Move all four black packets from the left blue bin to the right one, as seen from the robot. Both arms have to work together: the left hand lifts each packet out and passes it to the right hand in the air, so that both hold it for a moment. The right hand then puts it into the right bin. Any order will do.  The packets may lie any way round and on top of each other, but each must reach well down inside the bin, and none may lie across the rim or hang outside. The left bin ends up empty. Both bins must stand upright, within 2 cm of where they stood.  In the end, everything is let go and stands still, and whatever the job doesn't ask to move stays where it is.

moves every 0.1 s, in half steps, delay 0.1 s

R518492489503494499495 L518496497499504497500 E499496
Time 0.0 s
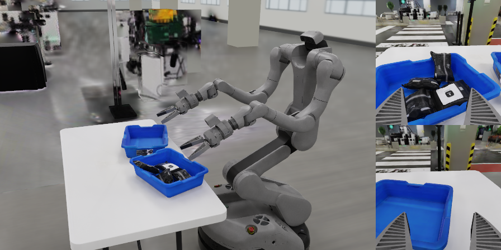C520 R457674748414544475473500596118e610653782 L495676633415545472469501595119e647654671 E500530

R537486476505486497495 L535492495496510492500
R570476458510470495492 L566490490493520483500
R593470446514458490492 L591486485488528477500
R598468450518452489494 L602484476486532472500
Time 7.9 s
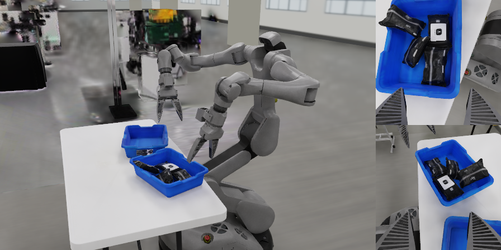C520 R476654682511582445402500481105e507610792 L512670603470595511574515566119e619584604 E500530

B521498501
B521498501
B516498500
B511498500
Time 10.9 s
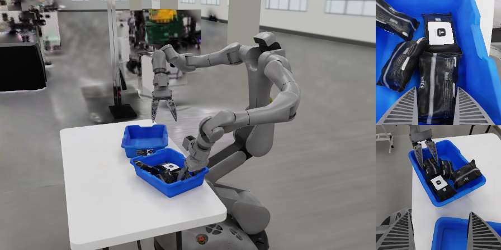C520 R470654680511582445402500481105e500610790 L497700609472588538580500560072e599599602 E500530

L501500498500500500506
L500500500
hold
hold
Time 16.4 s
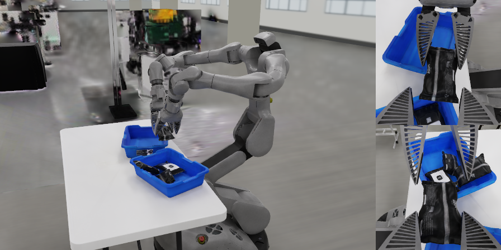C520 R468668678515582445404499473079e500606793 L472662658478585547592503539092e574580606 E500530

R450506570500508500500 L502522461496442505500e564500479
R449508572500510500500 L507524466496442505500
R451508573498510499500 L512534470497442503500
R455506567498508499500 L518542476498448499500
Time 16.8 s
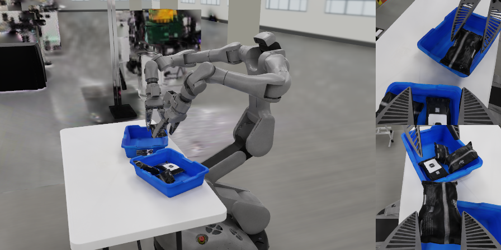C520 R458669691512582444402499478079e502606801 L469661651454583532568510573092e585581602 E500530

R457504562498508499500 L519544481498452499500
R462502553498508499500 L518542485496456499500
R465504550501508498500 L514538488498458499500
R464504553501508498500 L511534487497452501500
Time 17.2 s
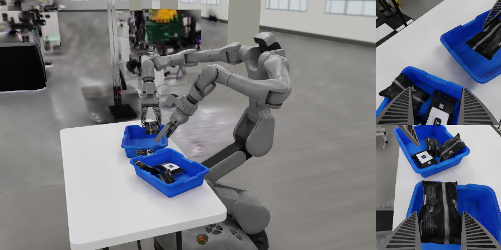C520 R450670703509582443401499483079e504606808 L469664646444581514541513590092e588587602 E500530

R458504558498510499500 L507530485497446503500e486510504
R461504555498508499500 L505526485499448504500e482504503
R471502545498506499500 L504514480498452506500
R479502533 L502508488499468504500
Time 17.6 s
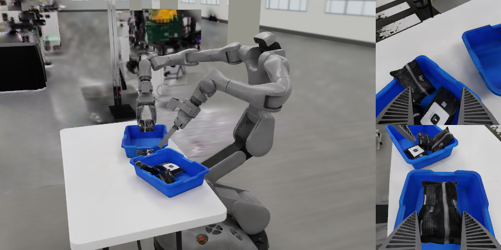C520 R443671713506581442401500489079e505606811 L469668642439579493510515598092e586589602 E500530

R483502526500504500500e502486513 L504514499500480500500
R484500522e501486511 L493490489499482504500
R479488520497504501500 L481466481497480510500
R482494522 L481468481497478510500
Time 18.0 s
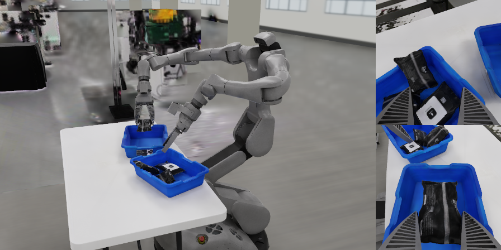C520 R439672718505581442400500492079e506604813 L471675643442580485495516599092e580580604 E500530

R482498524 L479464481497476510500
R482500524498504499500 L476462477496474511500
R481500525 L476466477496474511500
R479502533500504500500 L483480475495466509500
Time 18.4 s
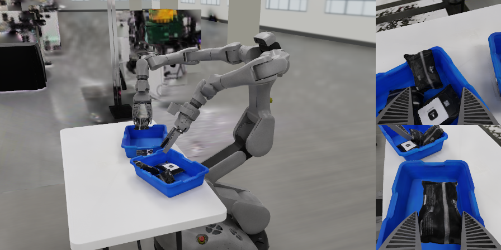C520 R435672723504581441400500494079e506604814 L470674641442578475479515596092e569562612 E500530

R476502536e500488506 L489494469494458506500e402408622
R479502533498502499500e499488504 L481488467493464508500
R476488524 L488494467494470506500
R487492513 L506506468496480501500e469484551
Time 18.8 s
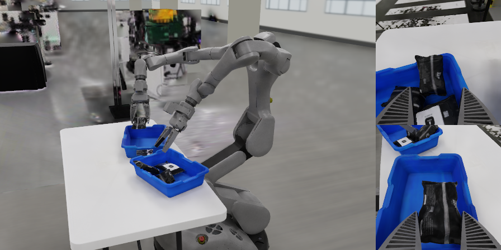C520 R431673730503581441400500496078e507603815 L466673638446575461456514588092e554549629 E500530

R497498501 L510504476494492498500e487488527
R501498496 L508498475496496499500
L511500472496494499500
L511500472496494499500
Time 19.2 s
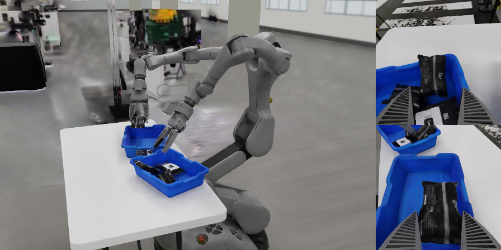C520 R430673731502580441400500496078e507603815 L466674638447574458452515587092e551547634 E500530

L512502475496494499500
L507500483
L506502489
L504502493
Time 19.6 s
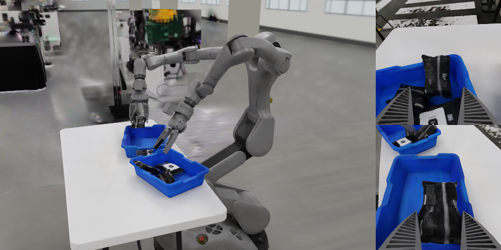C520 R430673731502580441400500496078e506603815 L467674635448574456451516585092e551547634 E500530

L504500495
hold
hold
hold
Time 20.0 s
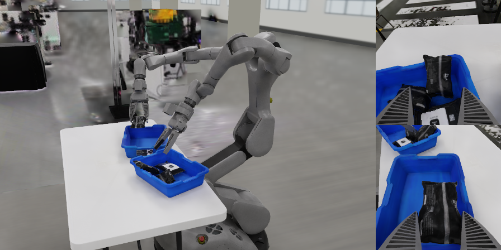C520 R430673731502580441400500496078e506603814 L467674635448573456450516585092e550548634 E500530

hold
R500518500 L489526494499498504506
R500538500 L477550486499496510506
R499574502498502499500 L466570476498496512500
R499598502496502499500 L457578471496496511500e449566540
R505592504 L466560476498498506500e460542546
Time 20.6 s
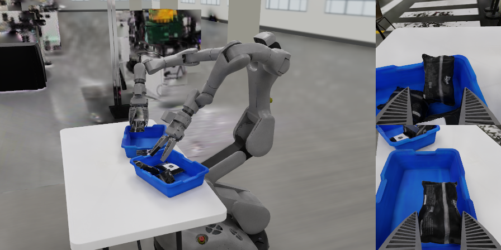C520 R429681731502579439400499496078e507607813 L462683630445569453446514583097e545556636 E500530

R506574500 L470534488
R504552499 L475524488
R504540501 L482528486
R502534501500500500514 L483528486501500498495e484512529
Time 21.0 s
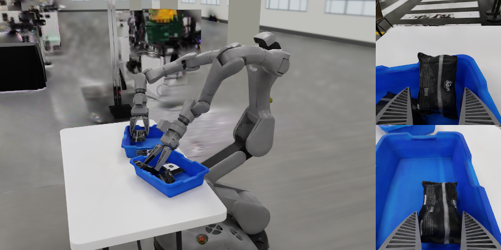C520 R430694731502579439400500496078e508613811 L456691626444568452445513583097e540562641 E500530

R502534501500500500511 L482528486501500498495e483510534
R501524503500500500506 L480508498497502501492
R501512503 L491502501499502502492
R501506503 L499502502500500500492
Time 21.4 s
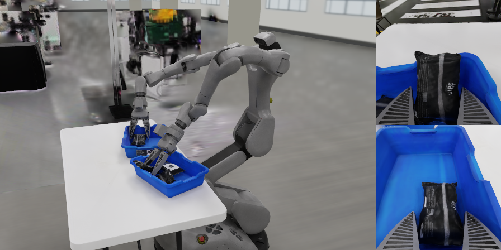C520 R430698731502579438400500496088e508615809 L453695624444568452445513583087e538564645 E500530

R501506503 L499502502500500500492
R501506503 L499502502500500500492
R501504503 L497502501500500500492
L497500501500500500495
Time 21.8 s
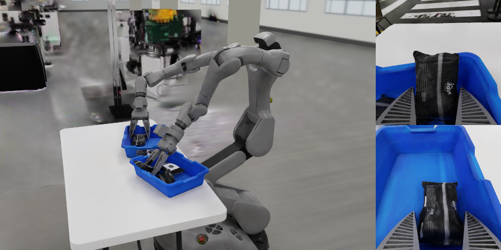C520 R430698731502579438400500496088e508615809 L453695624444568452445513582082e538564646 E500530

L499500502500500500506
hold
hold
hold
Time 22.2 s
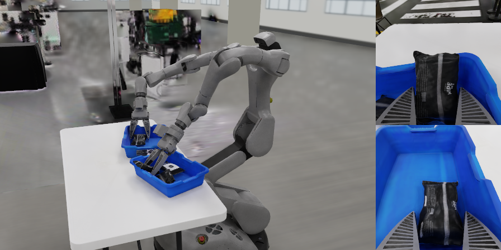C520 R430699731502579438400500496088e508615809 L453695624444568452445513582082e538564646 E500530

hold
R499488502 L503480503
R499474504 L507458504
R496446507 L508424507501510498500
R495426509 L510400509501518496500
R494406511500498500517 L506406514499536496500
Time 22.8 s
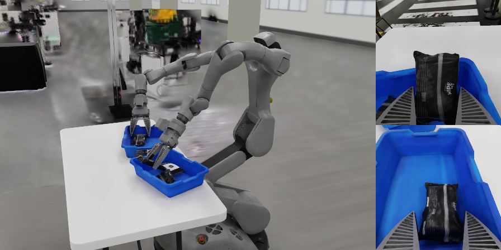C520 R431693732503579439400500496088e508612812 L456686626444569455449514585082e542555644 E500530

R494394511502496501517 L504424520500552494500
R503392490501494503509 L510444526499556491500
R517398474501492503500 L509452532499558491500e575448451
R536424448502490501500 L511466537499558491500e571470443
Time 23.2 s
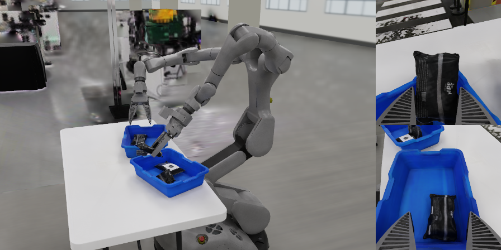C520 R432674732505580440400501493103e507604815 L458673632435573478485517597082e554538638 E500530

R544446430502492501500 L518480529501554490500
R552462418500490500500 L515486530501554492500
R556466413500488500500 L513486532499556491500e536500466
R556470413502488501500e482474477 L512490533499556491500e532512460
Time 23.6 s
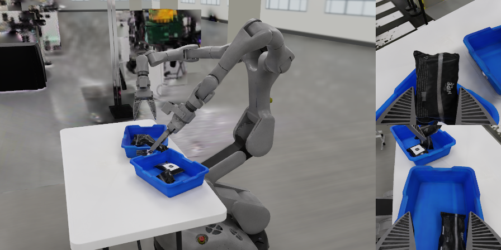C520 R442665719509581442401501486103e505600814 L462670641437578506529516595082e564534631 E500530

R556468411502488501500e481472473 L517498525499554489500
R554464412501488503500 L517500531499556489500
R558470412502490501500 L517500533499556491500e493528483
R560472412503490499500 L515500537499556491500e488538477
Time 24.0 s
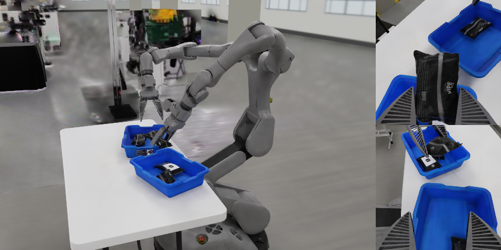C520 R451661705512582444402501480103e502596809 L465669648449582527562513577081e566536627 E500530

R558470412500490500500 L524508531500552487500
R554470417500490500500 L525508540499554489500
R552474424500492500500 L523502552499556491500
R538478441 L521504553498534493500e477520507
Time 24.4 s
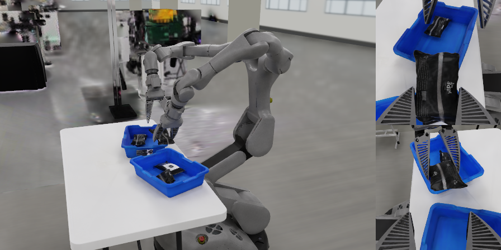C520 R463656687516583447404502474103e498594799 L470668658473585546591507541081e560542627 E500530

R530484459500496500500 L519506550499514497500e501504496
R516490478 L520508521
R506492487 L510502503
R502492494 L501500496
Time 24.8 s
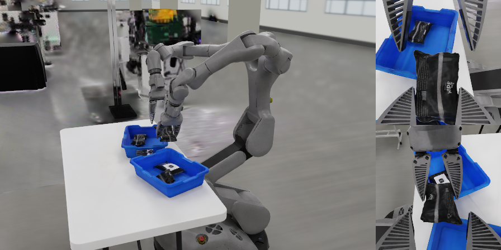C520 R468655680517583447404502472103e497593794 L473669666480585548595505530081e558544628 E500530

R501492496
R501494496
R501494496
R501494496
R501496498
hold
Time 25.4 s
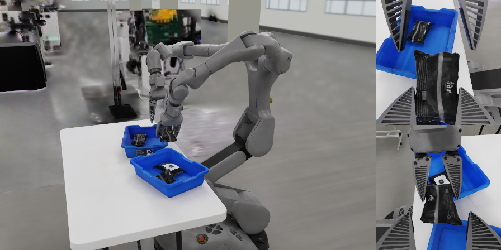C520 R468654680517583447404502472103e497593794 L473669666480586548595505530081e558544628 E500530

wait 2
R504518489499498502495
R505536478499496504495
R512554470498494506500
R512564468500494506500
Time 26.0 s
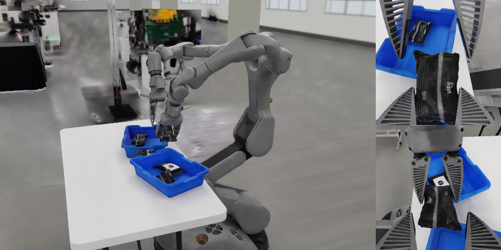C520 R468657677516583446404499470098e497594793 L473669666480586548595505530081e558544628 E500530

R514554475501496503495
R512538483500498500495
R505522491500500500492
R503514499500500500492
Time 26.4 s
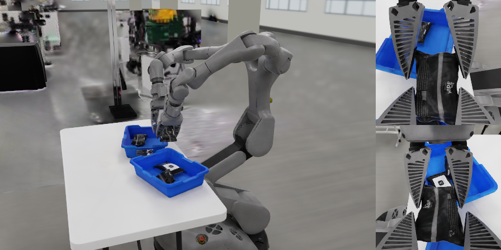C520 R470665672515583446405497469093e497598790 L473669666480586548595505530081e558544628 E500530

R499508502502500501492
R501508503502500501492
R501508503502498501492
R499506502500498500492
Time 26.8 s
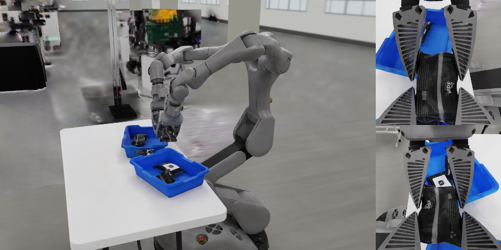C520 R471666672515583446405497469080e497599790 L473669666480586548595505530081e558544628 E500530

R499504502500500500495
R499502502500500500495
R499502502500500500506
L499498502500500500522
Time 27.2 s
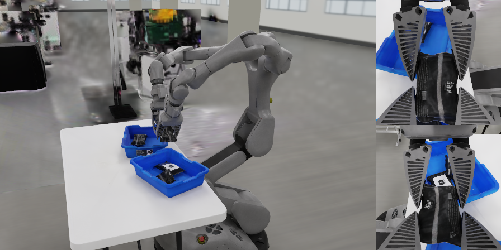C520 R470666672516583446405497468080e497599790 L473669666480586548595505530081e558544628 E500530

L500498500500500500522
L500498500500500500512
L500498500
R489502509 L507478485
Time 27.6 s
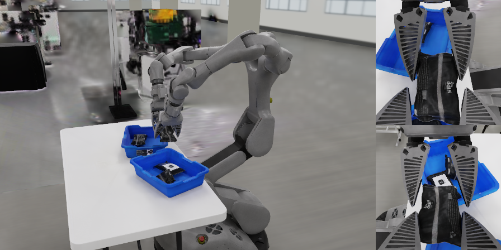C520 R470666672515583446405497468080e497599790 L473669666480586548595505530101e559544627 E500530

R478504516 L512460470
R452506533500504500500 L511466421498498499495
R435508546498506499500 L512480384495498496495
R421510554494514498500 L508506366493496496500e513534466
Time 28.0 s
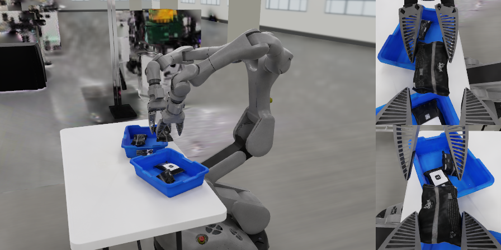C520 R464668677515583446405497469080e498600792 L476663655482586547595504530098e562543625 E500530

R418512560493520496500 L504526365491494495500e499548470
R415512561493522496500 L509542362490492491500
R416508559493522496500 L510542365489494490500
R424508553493520496500 L509542368489496490500
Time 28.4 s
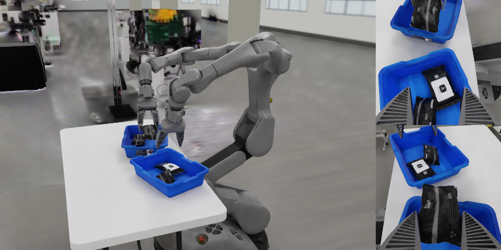C520 R447671689509580441402498482080e499602797 L478667627485590540594501534096e561552621 E500530

R429506551493518496500 L508542370490496491500
R448504536495512496500 L508538397494498494500
R463502524496508499500 L508534429495498496500
R483498507 L505520466
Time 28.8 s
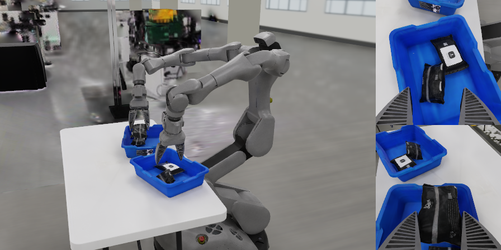C520 R434673699504578438400500493080e500604799 L479673604488593535593498536096e553565622 E500530

R496496499 L502510492
R499494496
R499492496
R499494496
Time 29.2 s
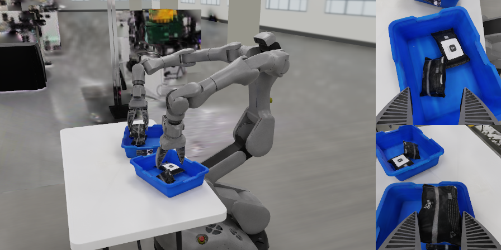C520 R433673699504578438400500494080e500604799 L480676602489594534593498536096e551569623 E500530

R501496496
R501496498
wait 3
R499518496498500499500 L497524503500502500495e487530508
R501538492496500499500 L493550508500504500495e476556515
R501574490492502499500 L493574517
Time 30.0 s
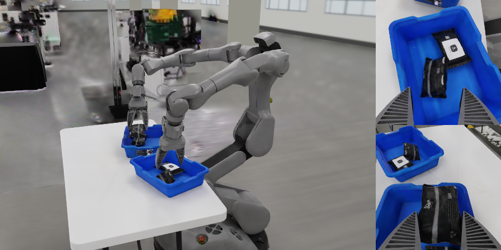C520 R433674699504577437400500494080e501606798 L479678602489593534593498536092e550572624 E500530

R502598488488502498500 L495586522501504498500
R506594496494502498500 L499568523
R507574498 L505554516e496530505
R504552499 L500538513
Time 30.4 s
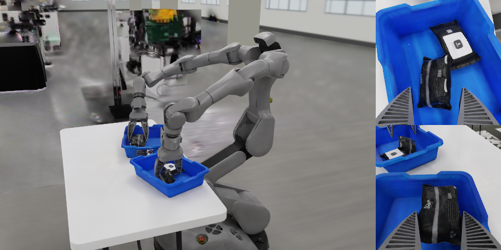C520 R432689697503573432400500495080e503614796 L477691606489593535594499533091e546584628 E500530

R502542501 L507540504
R502536501500498500514 L502538507499498497495
R504536501500498500511 L499536508499498497495
R506526502503500499506 L501524504499500497492
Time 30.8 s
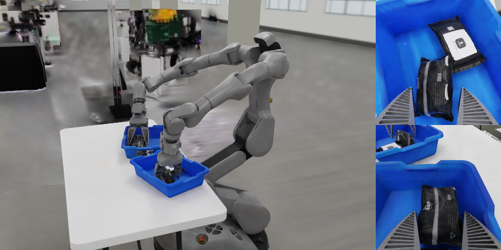C520 R432696696503573431400500495086e504617794 L476698608490593535594498534087e545587629 E500530

R503514503 L501510503501500498492
R501510504 L502504501500500500492e501498498
R501508504 L504504501500500500492e504490493
R501508504 L508504496499498497492
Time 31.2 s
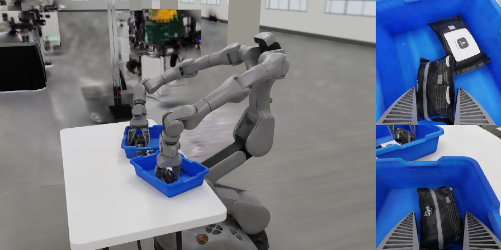C520 R433698696504573432400500495089e504618793 L476699609490593535594498533076e544590630 E500530

R501508504 L498498499498500499492
R499506502 L497500501500500500492
L505504497500500500492
L505504497500500500492
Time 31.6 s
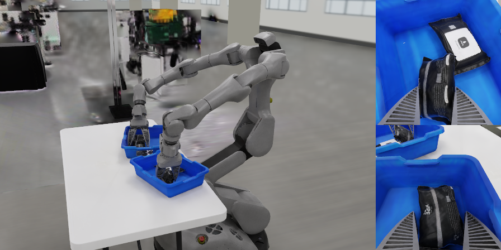C520 R433699697504573432400500495089e504618793 L476699609489593535594498534063e544590630 E500530

L504502499501500498492
L504504499501500498495
L504506501500500500506e501498498
L504506501e502490494
